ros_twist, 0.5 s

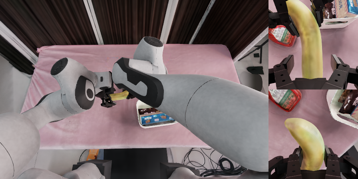R 409 54 197, -21 31 -93, -84 -54 1, 35. L 388 122 197, 5 -37 -93, -99 -14 0, 64. Camera 140 -3 874, 39 3 -92, 4 -100 -1

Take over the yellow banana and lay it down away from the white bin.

right_twist: {linear: {x: 0.000, y: 0.000, z: 0.000}, angular: {x: 0.00, y: 0.00, z: 0.00}}
right_gripper: {position: 0.000}
left_twist: {linear: {x: 0.000, y: -0.001, z: 0.000}, angular: {x: 0.00, y: 0.00, z: 0.00}}
left_gripper: {position: 0.000}
